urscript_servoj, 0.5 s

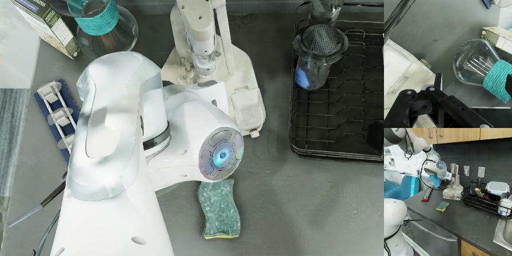R joints 28 14 -14 -122 96 159 -45, 652 173 138, 56 48 -67, 23 69 69, 82. Camera 323 -10 888, 31 11 -95, 3 -99 -10
servoj([0.4931, 0.2520, -0.2527, -2.1363, 1.6837, 2.7729, -0.7887])
rq_move(22)

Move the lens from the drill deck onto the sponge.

servoj([0.4746, 0.1421, -0.2949, -2.2723, 1.7258, 2.8421, -1.3578])
rq_move(21)
